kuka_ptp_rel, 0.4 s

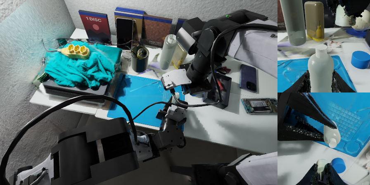R joints 25 96 82 -76 1 -76, 272 -185 132, 0 -1 -100, 98 18 0, 13. L joints -75 140 68 67 -54 -2, 272 -164 55, 93 -36 -6, -36 -93 -3, 25. Camera 48 -1 549, 47 -3 -88, -4 -100 2

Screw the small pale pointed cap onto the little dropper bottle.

R: GRIP(0.0)
L: PTP_REL {A1 -0.11, A2 0.70, A3 0.48, A4 0.37, A5 -0.27, A6 0.34}
L: GRIP(19.1)
